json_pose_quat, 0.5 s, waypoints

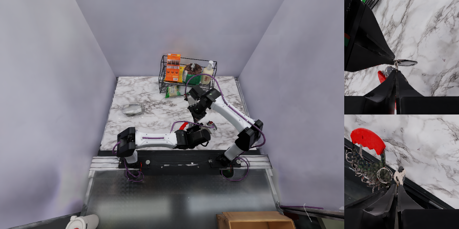R 215 -95 197, 6 25 -97, 56 -81 -17, 3. L 181 -91 195, 78 -43 -45, -62 -59 -52, 1. Camera -162 59 956, 49 -1 -87, -1 -100 1
{"right": {"position": [0.215, -0.095, 0.197], "rotation": [0.112, -0.949, -0.288, -0.066], "gripper": 0.003}, "left": {"position": [0.181, -0.091, 0.195], "rotation": [0.030, -0.723, 0.450, -0.523], "gripper": 0.001}}

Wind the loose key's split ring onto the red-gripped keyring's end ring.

{"right": {"position": [0.215, -0.093, 0.197], "rotation": [0.114, -0.948, -0.290, -0.058], "gripper": 0.000}, "left": {"position": [0.180, -0.091, 0.196], "rotation": [0.028, -0.723, 0.447, -0.526], "gripper": 0.000}}
